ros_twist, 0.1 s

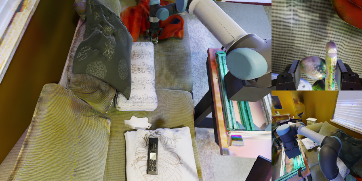R 444 -564 66, -8 31 -95, -97 -23 1, 38. Camera 507 462 1154, 4 -45 -89, -100 -8 0

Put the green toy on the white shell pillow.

twist: {linear: {x: -0.007, y: -0.005, z: 0.014}, angular: {x: 0.00, y: 0.00, z: 0.00}}
gripper: {position: 0.000}
